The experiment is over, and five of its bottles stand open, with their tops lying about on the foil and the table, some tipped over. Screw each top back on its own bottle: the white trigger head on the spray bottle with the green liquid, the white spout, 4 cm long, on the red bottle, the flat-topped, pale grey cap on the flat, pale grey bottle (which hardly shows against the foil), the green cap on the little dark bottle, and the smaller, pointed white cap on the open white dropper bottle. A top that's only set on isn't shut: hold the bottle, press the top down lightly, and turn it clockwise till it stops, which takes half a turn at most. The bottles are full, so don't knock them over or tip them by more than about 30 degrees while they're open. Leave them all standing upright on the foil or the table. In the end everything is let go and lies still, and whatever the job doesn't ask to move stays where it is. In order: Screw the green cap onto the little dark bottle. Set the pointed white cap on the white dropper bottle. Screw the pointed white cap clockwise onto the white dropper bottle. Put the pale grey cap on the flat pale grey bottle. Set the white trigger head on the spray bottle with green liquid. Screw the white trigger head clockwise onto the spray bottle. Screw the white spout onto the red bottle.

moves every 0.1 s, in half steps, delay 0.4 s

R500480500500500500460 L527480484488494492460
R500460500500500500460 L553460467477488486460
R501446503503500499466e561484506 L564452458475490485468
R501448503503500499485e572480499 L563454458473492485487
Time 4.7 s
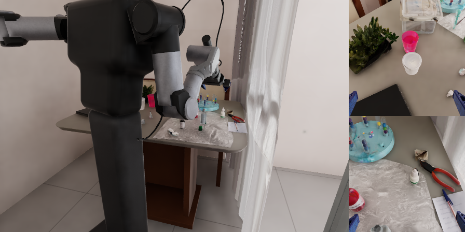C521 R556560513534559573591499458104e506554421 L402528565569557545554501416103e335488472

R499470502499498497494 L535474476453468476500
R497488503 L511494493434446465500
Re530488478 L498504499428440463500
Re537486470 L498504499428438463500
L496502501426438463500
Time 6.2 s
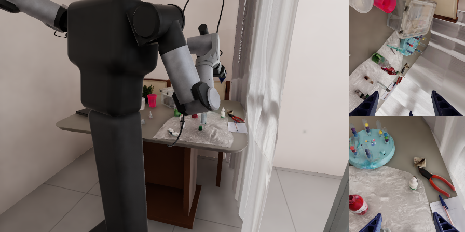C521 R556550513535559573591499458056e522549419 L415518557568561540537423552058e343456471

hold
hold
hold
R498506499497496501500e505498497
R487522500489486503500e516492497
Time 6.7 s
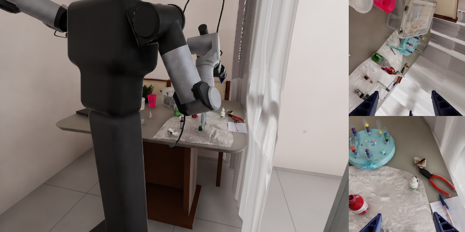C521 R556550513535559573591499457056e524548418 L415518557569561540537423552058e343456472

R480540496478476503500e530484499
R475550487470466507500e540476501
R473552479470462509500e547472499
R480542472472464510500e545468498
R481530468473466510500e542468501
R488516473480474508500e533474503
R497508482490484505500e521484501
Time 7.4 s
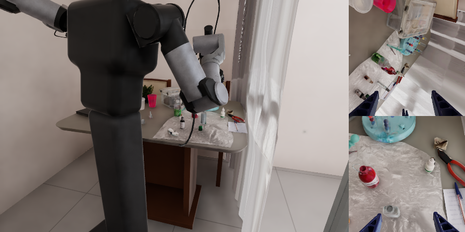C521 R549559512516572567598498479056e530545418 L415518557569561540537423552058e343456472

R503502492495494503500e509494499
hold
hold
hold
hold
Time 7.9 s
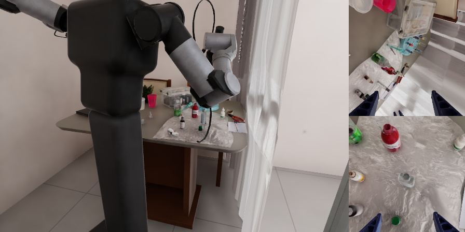C521 R545564505495583555600504503056e538539418 L415518557569561540537423552058e343456472

R495506503e499500502
R483520507493496502500e505496510
R469540511484494505500e511490523
R460558512477492505500e516486535
R454574506470490503500e516482539
R460582493465492499500e520478542
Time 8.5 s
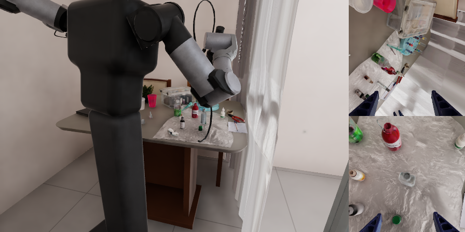C521 R544565506494584554600505503056e539538419 L415518557569561540537423552058e343456472

R475584481464494494500e520474542
R489584469463496490500e516474539
R504576463465498486500e515476537
R516562463469500485500e513478532
R521544467477500486500e509482522
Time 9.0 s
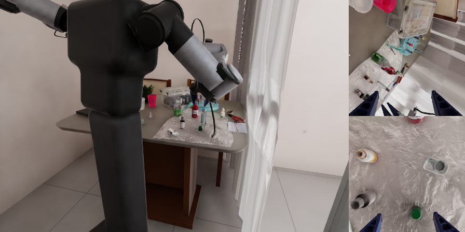C521 R534582506489594531599509508056e542534427 L415518557569561540537423552058e343456472

R518526478486500491500e506490513
R509510492495500496500e503496505
R504502501
hold
hold
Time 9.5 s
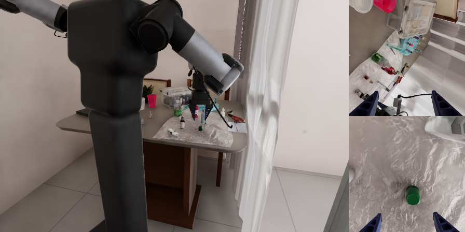C521 R535598497498600505600501507056e546529435 L415518557569561540537423552058e343456472

hold
Le501500498
L499502497498498499500e499506496
L498506493495496496500e494514494
L497508489490496492500e490524492
L498512487487496489500e485534493
L498516487485494487500e484544492
L501522484482492485500e484552492
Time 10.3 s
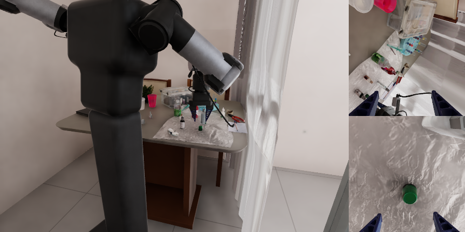C521 R536599497499600504600500507056e546528435 L415519556569561540536424553058e343457471

L504526480480492485500e483558494
L509532478477494482500e482568496
L517538474473496480500e484576503
L524542472470496482500e487582506
L532546468466498482500e491588509
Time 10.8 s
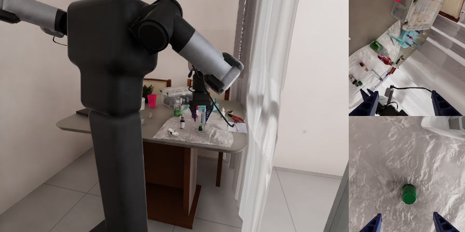C521 R536599497499600504600500507056e546528435 L415523552573559535525429566058e339468470

L542548463464500482500e496594518
L551552460463504484500e503598522
L559554456461506485500e509600530
L568554453460508489500e516600539
L576552449460512493500e525600546
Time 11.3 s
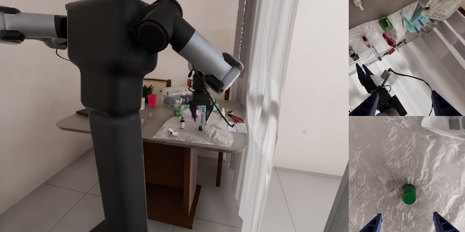C521 R536599497499600504600500507056e546528435 L420535544581555521513448584058e336488472

L582550445461516497500e534598556
L585548440461518502500e543594561
L589544437465520505500e550586565
L587542434469522511500e559580570
L583540435473524516500e566572573
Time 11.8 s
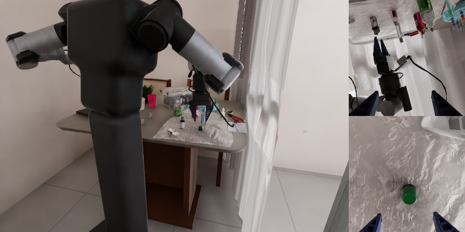C521 R536599497499600504600500507056e546528435 L437550532586552495517481597058e340513481

L578538437479524520500e574562575
L571536439485522525500e578550575
L563534443491520528500e582540571
L556532451498518531500e586530571
L549532461504516531500e587520569
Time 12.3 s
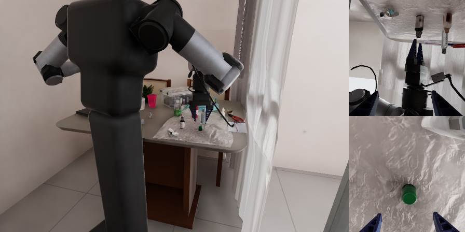C521 R536599497499600504600500507056e546528435 L458562515575555465534513593058e354533499

L544528470511512531500e586512564
L538526481515508530500e586502558
L533522490518506527500e582496552
L529520501523502525500e577490547
L527516509527500521500e572484543
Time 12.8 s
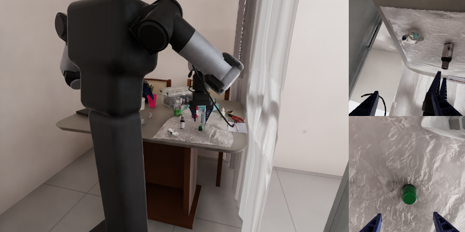C521 R536599497499600504600500507056e546528435 L472572504550573453541528587058e375542517

L525512515525498519500e568480537
L522508518525496515500e561480531
L520504521525494513500e553480526
L518500521522494509500e547480522
L517498518519496506500e539482517
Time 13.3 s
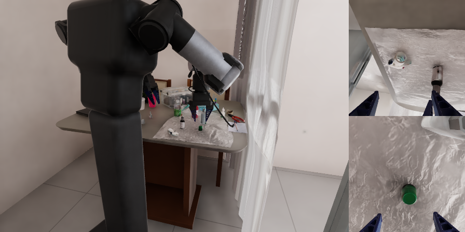C521 R536599497499600504600500507056e546528435 L479578504530590469535520591058e395540529

L512498515516496503500e530486512
L509498511512496502500e521490507
L506496506506498500500e513494504
L504498499e508498503
L503498499
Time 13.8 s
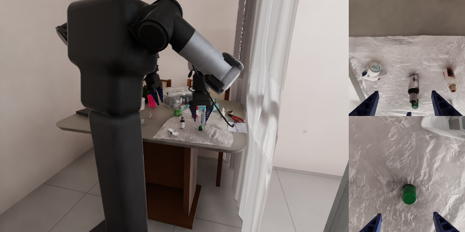C521 R536599497499600504600500507056e546528435 L483579510522597489529504596058e407535535

hold
hold
hold
L508504496e501502498
L525520489494500492500e495512490
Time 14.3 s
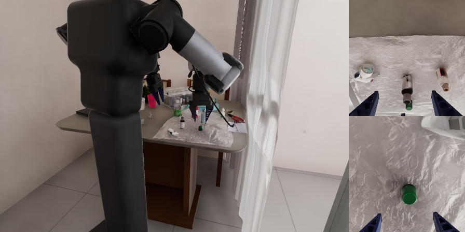C521 R536599497499600504600500507056e546528435 L484579511521597494528500596058e409534536

L544538481489500484500e484524480
L554556478486498479500e476532471
L560564478487498475500e472536463
L554568482490500473500e470536458
L545568485494500475500e470532458
L533562490496498480500e475528462
L522548491499498485500e481520468
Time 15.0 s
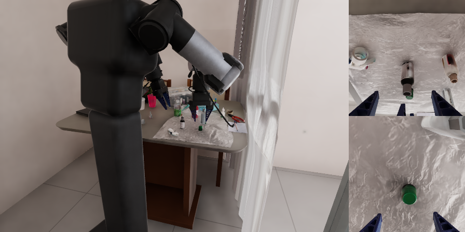C521 R536599497499600504600500507056e546528435 L495586508536593487528503596058e406538532

L510530495499498489500e485512480
L502516494e492506491
L498506499
hold
hold
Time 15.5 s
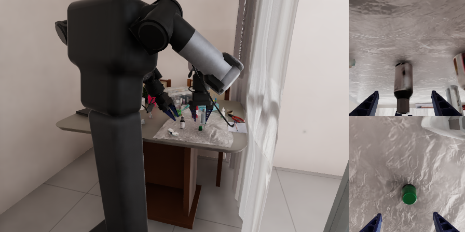C521 R536599497499600504600500507056e546528435 L505600505554583484527500596058e399545524

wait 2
R502508501500500500494 L506508496498502493500
R502516501500500500494 L513512494496500486500
R503518499 L510516495496498488500
R503516499e510486501 L509514497496500488500
R503512499e514480503 L506510496496500492500
R503508497498500499489 L503512499499500497494
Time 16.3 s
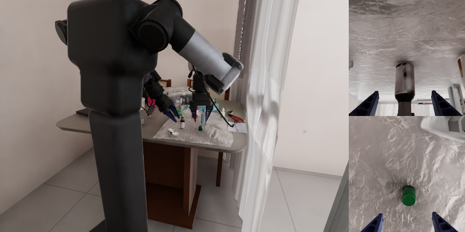C521 R536599497500600504600500507052e546528435 L506601505558580483528500596058e398546522

R499510497500500500489 L508508496500500500494
R499510497500500500494 L510508495
R501510496 L510506495
R501510498e508490503 L509506499
R501510498e508488503 L509504499
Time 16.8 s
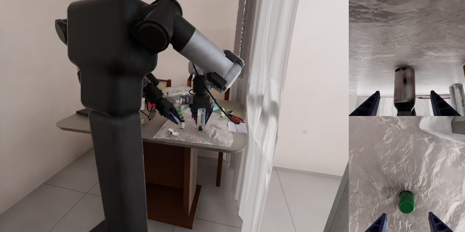C521 R537603497500600504600500507043e547526436 L508604504564575482528500596054e395547520

R501506496 L509504497
R499506497 L508504496
R499506497 L507504498
R499506497 L507502498
R499504497 L505500497
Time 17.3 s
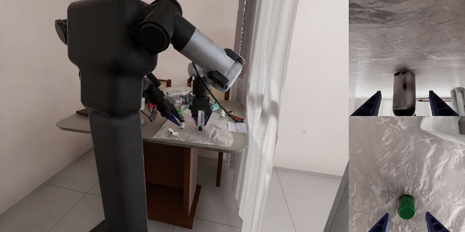C521 R537605497500600504600499508040e548526436 L510606503563575482527500596053e398547519

R498504499499500502494 L505502497501500498489
R498506499500500500494 L505504497501500498489
R499506497 L506504496500500500494
R499508497e504494501 L506504496
R500506500e503494503 L508504496
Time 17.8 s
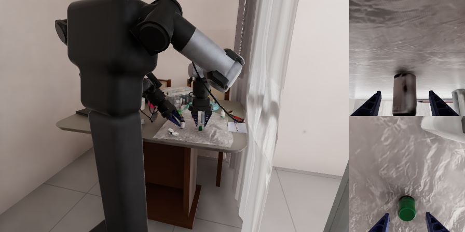C521 R537606497500600504600500507039e548526436 L511607503563575482527500596050e399548519

R501504498 L507504498
R501506498 L507502498
R499504497 L505502497
R499502497499500502465 L503500497500502500460
R499502497499500502465 L503500499500502500460
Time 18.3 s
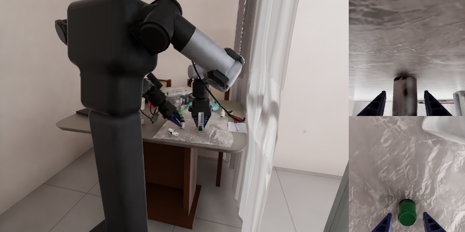C521 R537608497500600505600499507035e548525436 L512608503564575482527500596042e400548518

R499502497499500502479 L502500501500500500472
R498500499500500500480 L500500500500500500477
R498500499500500500480 L501500498500500500477
R500500500500500500480 L501500498500500500477
hold
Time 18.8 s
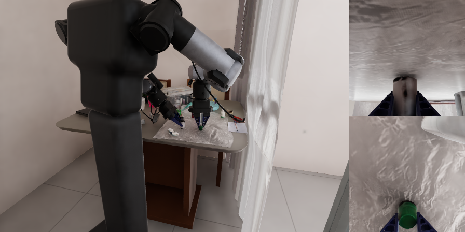C521 R537608497500600504600500507020e548526436 L513608502563575482528500596024e401548518

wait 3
R500492500 L492494499500498500490
R500484500 L483488501
R500484500 L477490505500494500490
R500490500 L475494506500492500490
R500494500 L470498501500494500490
R500492500 L471498505501494498490
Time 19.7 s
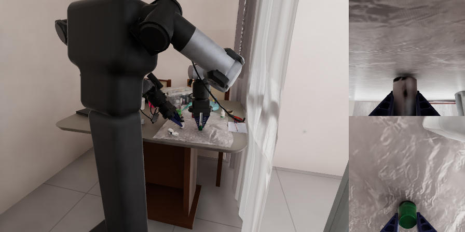C521 R537607497500600504600500507020e548525436 L512607502563575482527500596024e399548518

R500492500 L472500503501492498490
R499492502 L473498504500492500490
R499494502 L478498501
R500494500 L481498506500496500490
R500494500 L481498506501496498490
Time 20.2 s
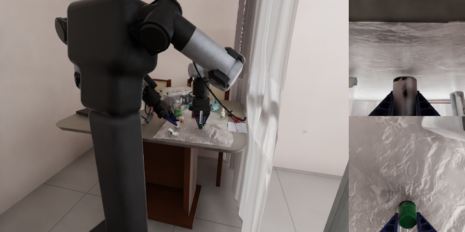C521 R537605497500600504600500507020e548525436 L505607502564575486522500598024e392549515

R500494500e508486503 L482498504501496498490
R500494500e507486504 L482498504502496501490
R502496501 L484498503500496500490
R499496502 L486498504500496500490
L485498506
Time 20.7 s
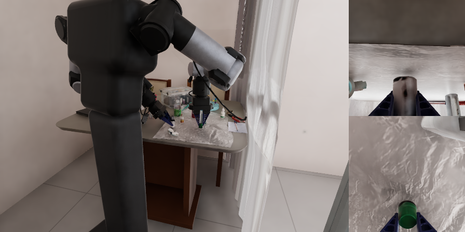C521 R536604497500600504600500507020e549524436 L499607502565575488518500598024e386548513

R501496498 L488498504501496498490
L490500505
R500496500 L491500503
L492498506502498501490
L492498504
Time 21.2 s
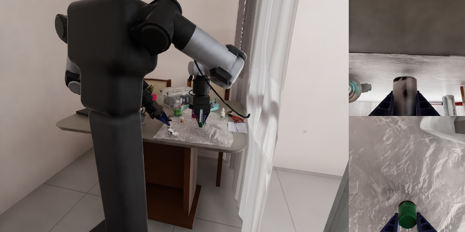C521 R537603497500600504600500507020e550523436 L496607502565575490515500599024e382548511

L495498503
R498496499 L494498504500498500490
L494498506
L494498504
R500496500 L494500504501498498490
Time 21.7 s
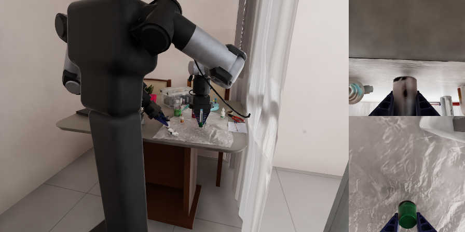C521 R537603497500600504600500507020e550522436 L493607502565575491513500599024e379548509

R500494500e507488504 L496502505
R500494500e507486504 L494504504
R500496500 L494506504
R498496499 L494506504502498501490
R500494500 L494506504
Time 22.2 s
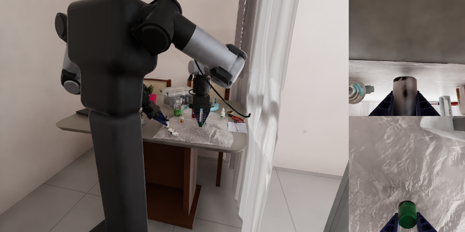C521 R536602497500600504600500507020e550522436 L492607502566575492512500599024e378547508

R501494498 L497504501
hold
hold
hold
hold
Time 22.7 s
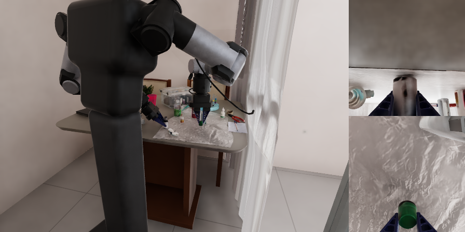C521 R537601497500600504600500507020e551520437 L491608503566575493511500599024e377547508

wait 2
R468494515501494503490e494500519
R387476542503480505490e479498563
R305456555502464507490e460490609
R279444536501452503490e443478628
R318450503500454494490e441468615
R389468486499466491490e456474576
R459488491499484496490e479488531
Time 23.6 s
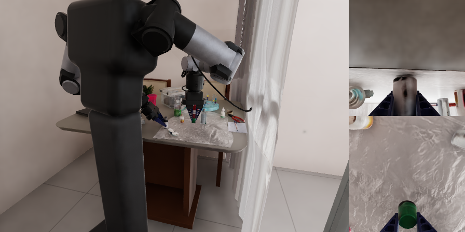C521 R521597502497600505599502515020e548519444 L491608503566575493511500599024e377547507

R492500497
hold
hold
hold
R503504499
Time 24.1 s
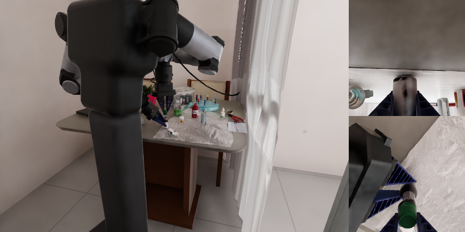C521 R490589504498600504591500541020e538515464 L491608503566575493511500599024e377547507

R505510497
R505518497
R502522501e501492503
R502522501e500490506
R503518499
R498518499
R498520499
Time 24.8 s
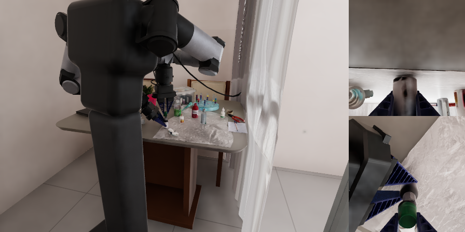C521 R490591503498600504591500541020e539515464 L491608503566575493511500599024e377547507

R498518499
R498516499
R497514501
R498510499
R498504499500528500490
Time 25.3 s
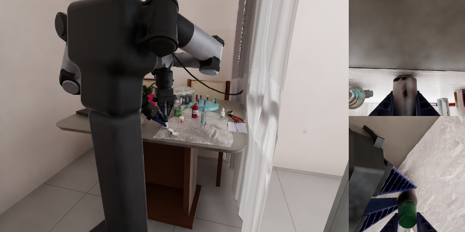C521 R491596503498600504591500540020e539515464 L491608503566575493511500599024e377547507

R499500497500558500490
R499498497500566500490
R498502499500566500490
R498508499500566500490
R500500500500500500490
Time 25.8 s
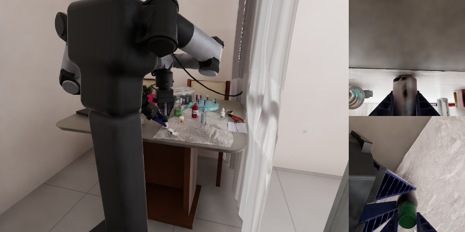C521 R491596503499600504597500526020e538516463 L491608503566575493511500599024e377547507

R500500500500500500490
R500500500500518500490
R500500500500508500490
hold
R499502497498490499490
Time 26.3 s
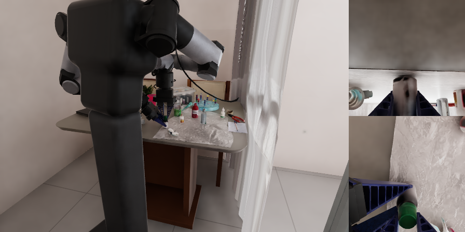C521 R490596504501600505599500487020e538519462 L491608503566575493511499599024e377547507

R499504496498480499490
R499508497498478499490
R499510497498480499490
R499508497498518499490e501496503
R499508496500554500490e501502498
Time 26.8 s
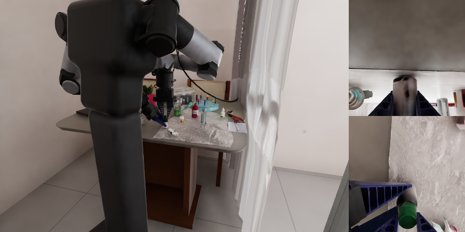C521 R490596504501600505599500487020e537519462 L491608503566575493511499599024e377547507

R499506496500562500490
R499504496500564500490
R499502496498564499490
R499500497497564501490
R501502498499564502490e502502494
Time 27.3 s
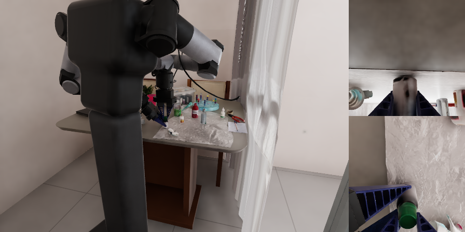C521 R490597504502600504596500470020e537519462 L491608503566575493511500599024e377547507

R501506498500564500490e504500495
R501506498500562500490
R501506498500564500490
R499504497500564500490
R499502497500564500490
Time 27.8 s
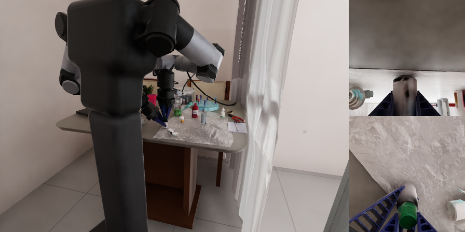C521 R491597503503600502561500420020e537522460 L491608503566575493511500599024e377547507

R500500500500500500490
R500500500500500500490
R500498500500518500490
R500498500500508500490
hold
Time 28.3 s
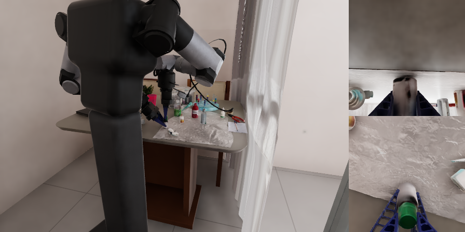C521 R491597503504600501514500401020e537525457 L491608503566575493511500599024e377547507

R502498501501496498490
R502502501501494498490
R502506501501494498490
R502508501501494498490e507480511
R502508501500522500490e506484506
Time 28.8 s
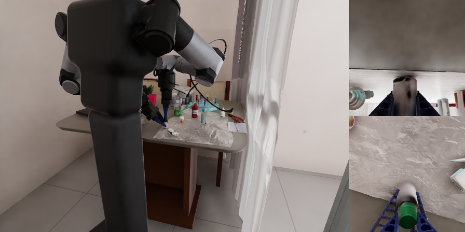C521 R491597503504600501511500401020e537525457 L491608503566575493511500599024e377547507

R503506499498550499490
R501504498498562499490
R500500500500500500490
R500500500500500500490
R500500500500518500490
